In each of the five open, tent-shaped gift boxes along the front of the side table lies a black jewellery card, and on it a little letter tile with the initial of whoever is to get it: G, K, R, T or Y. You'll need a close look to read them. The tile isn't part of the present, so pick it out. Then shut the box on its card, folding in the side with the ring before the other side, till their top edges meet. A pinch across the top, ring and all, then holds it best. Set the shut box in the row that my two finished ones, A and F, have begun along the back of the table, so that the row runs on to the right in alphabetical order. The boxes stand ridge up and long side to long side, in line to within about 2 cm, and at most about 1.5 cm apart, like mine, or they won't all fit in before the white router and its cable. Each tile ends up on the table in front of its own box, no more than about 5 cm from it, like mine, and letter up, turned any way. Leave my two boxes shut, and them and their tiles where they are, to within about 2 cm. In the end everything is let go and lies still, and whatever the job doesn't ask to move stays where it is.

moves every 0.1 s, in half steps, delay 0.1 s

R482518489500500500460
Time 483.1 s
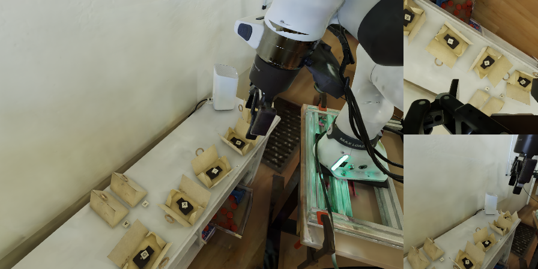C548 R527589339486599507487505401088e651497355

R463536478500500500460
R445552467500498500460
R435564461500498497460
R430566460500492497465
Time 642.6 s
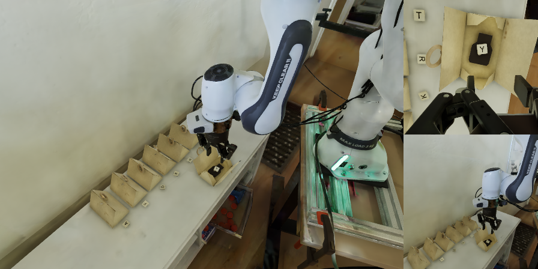C548 R514661368501600501583499444053e571500370

R495496504
R495496504
R495496504
R497496502
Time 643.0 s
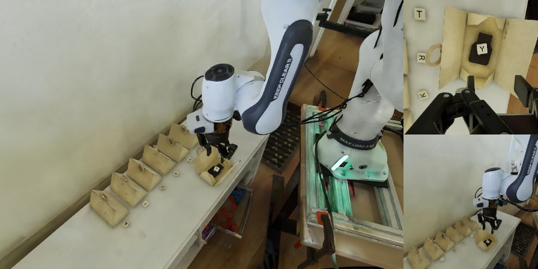C548 R513661368501600501584500445053e571500370

R498498504
hold
hold
hold
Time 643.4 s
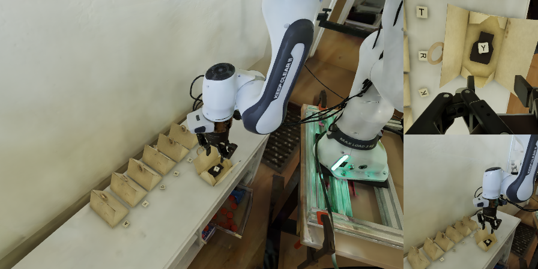C548 R513661368500600501584500446053e572500370

hold
hold
hold
hold
R507524512500496500478
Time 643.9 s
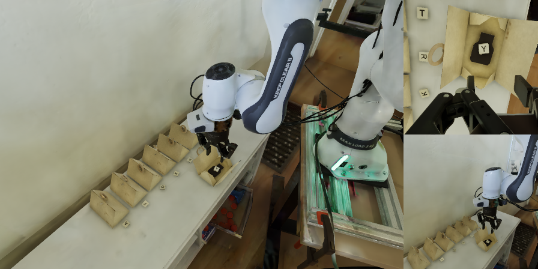C548 R513661368500600501584500446053e572500370

R514548525500490500478
R517574530499486498481
R518594527499484498490
R510600517499486498500
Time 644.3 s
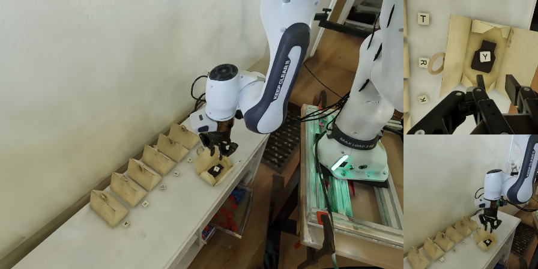C548 R515665372499600500586501449032e569502371

R502596509499488498500
R492586503500490497500
R487564500502492499500
R485556496502494499500
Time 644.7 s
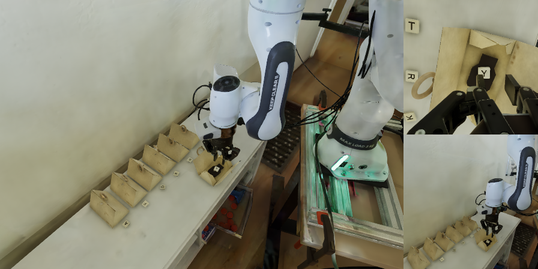C548 R518676374500600499588500453031e560509373

R488548497
R488544497
R489542498
R490540497
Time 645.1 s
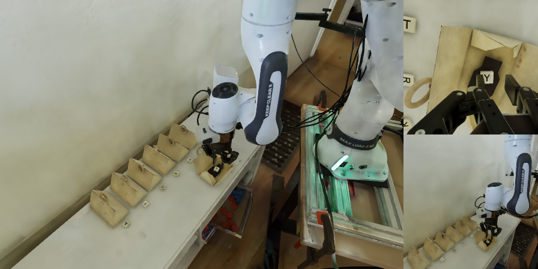C548 R517680374500600499589500454031e555513373

R490538497
R492538499
R492538499
R492532499
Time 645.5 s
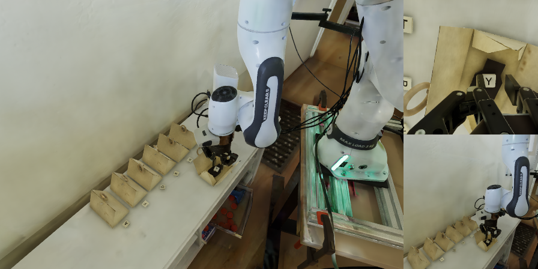C548 R517683374500600499589500454031e553516373

R492528496
R492522496
R492518496
R493518498
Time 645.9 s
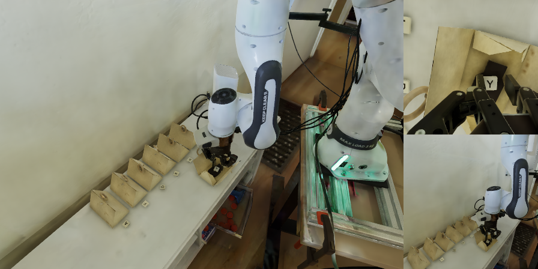C548 R517685374500600499589500454031e552517373

R493516498
R495516496
R496512498
R498508497
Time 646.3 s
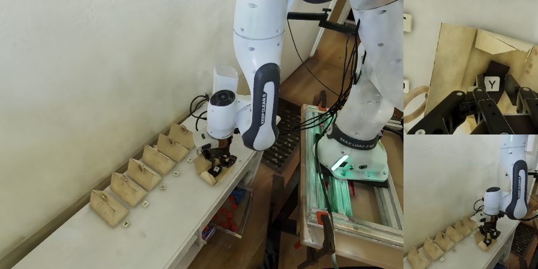C548 R516686374500600500590500456031e551519372

hold
hold
hold
hold
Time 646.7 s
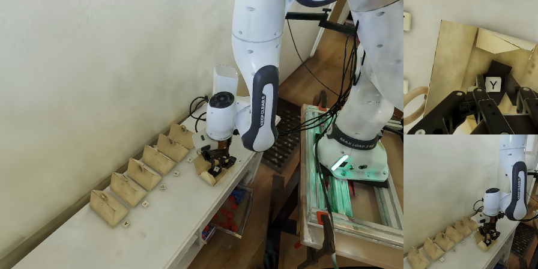C548 R516687373500600500590500455031e550520372

R500498500500500500468
R500498500500500500468
R503498500500500500471
R504500499500500500480
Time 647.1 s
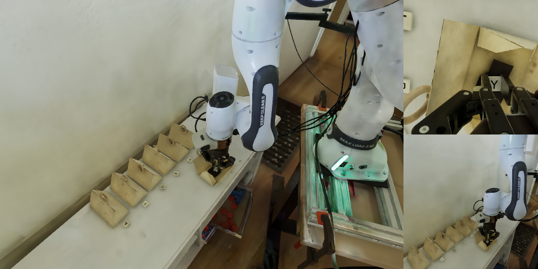C548 R516687373500600500589500455019e550519372

R504500499500500500482
R504500499500500500482
R504500499500500500482
R504500499
R504500499
R504500499
hold
R503458500499502498490
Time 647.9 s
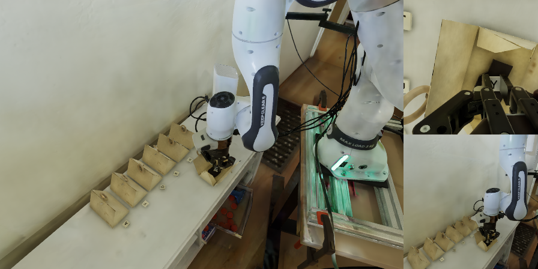C548 R516687373500600500589500455017e550519372

R503416500499504498490
R501396502499520498490
R501386502500534500490
R503390508500546500490
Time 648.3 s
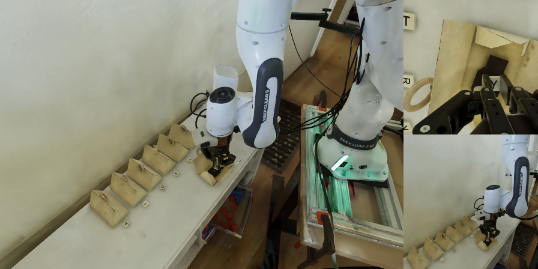C548 R515681373499600500587500451017e554514372

R508400507499552498490
R509410516498554497490
R506418525498554497490
R506434541498554497490
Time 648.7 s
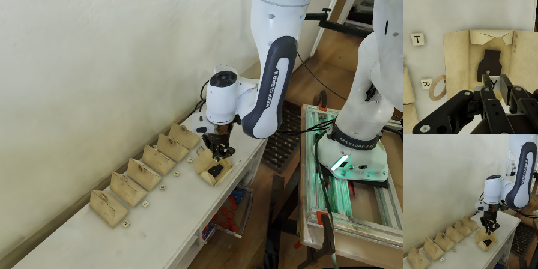C548 R515669375499600501573501432017e564505372

R504446552499554498490
R503464558499554498490
R504478562497554500490
R501488564496556498490
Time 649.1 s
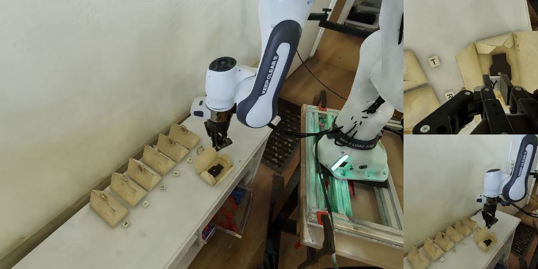C548 R515664382499600501552501415017e570501373

R499494566496556498490
R495498566498556497490
R489502566498554497490
R487506565496554498490
